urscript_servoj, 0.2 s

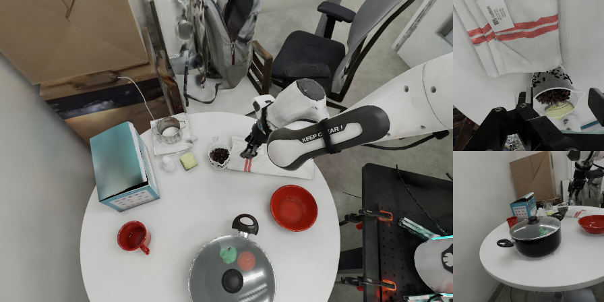R joints -28 31 9 -118 23 168 -37, 631 -220 149, 36 4 -93, 7 99 7, 62. Camera 602 178 888, 11 -45 -89, -97 -24 0
servoj([-0.4931, 0.5453, 0.1570, -2.0581, 0.3981, 2.9293, -0.6538])
rq_move(74)

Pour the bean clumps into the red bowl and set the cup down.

servoj([-0.3284, 0.7098, 0.0391, -1.8977, 0.4464, 3.1235, -0.4159])
rq_move(76)
